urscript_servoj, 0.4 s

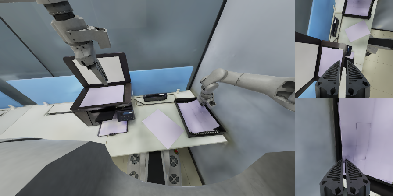R joints -6 -58 -82 -84 -75 60 53, 426 -441 79, 28 -37 -88, -13 90 -42, 8. L joints -102 59 148 -131 -63 69 -56, 246 268 451, 16 -3 -99, -92 -36 -13, 24. Base. Head 3 45. Camera -112 28 687, 71 6 -70, 5 -100 -3
servoj([-0.1006, -1.0053, -1.4358, -1.4747, -1.3077, 1.0417, 0.9189]) # right
rq_move(238) # right
servoj([-1.7767, 1.0312, 2.5748, -2.2786, -1.1058, 1.2011, -0.9823]) # left
rq_move(204) # left
set_base([0.000, 0.000, 0.0000])
set_head([0.0565, 0.7875])

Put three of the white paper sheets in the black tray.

servoj([-0.1331, -0.9325, -1.4685, -1.3756, -1.3859, 1.0067, 0.8853]) # right
rq_move(255) # right
rq_move(202) # left
set_base([0.000, 0.000, 0.0002])
set_head([0.0553, 0.7859])
